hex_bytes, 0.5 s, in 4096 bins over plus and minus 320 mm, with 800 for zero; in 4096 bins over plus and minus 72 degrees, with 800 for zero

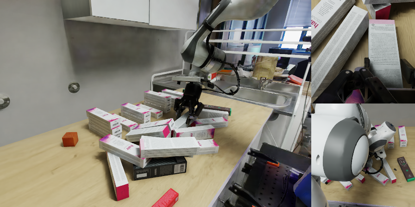R 124 325 652, -34 81 -47, -70 12 71, 52. Camera 365, 1 35 94, 100 -2 0

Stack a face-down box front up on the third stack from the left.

8028027FE8017FF7FEEFE
